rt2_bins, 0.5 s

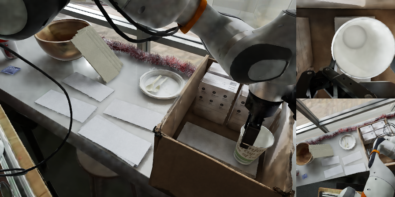R 595 -488 135, 1 -6 -100, -96 -28 1, 88. Camera 134 -542 603, 52 53 -68, 73 -69 2

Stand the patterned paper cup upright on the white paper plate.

0 131 119 128 128 128 128 0
